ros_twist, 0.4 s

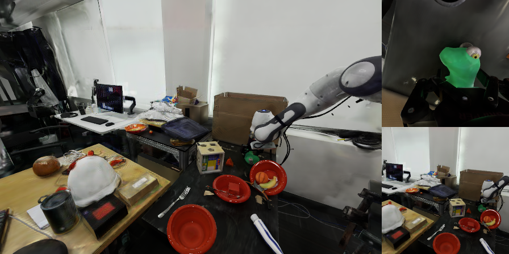R 666 -319 29, 10 -9 -99, 64 77 0, 82. Camera 323 524 565, 70 -62 -36, -66 -75 1

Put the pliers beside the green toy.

twist: {linear: {x: -0.008, y: 0.026, z: 0.121}, angular: {x: 0.00, y: -0.03, z: 0.17}}
gripper: {position: 0.082}
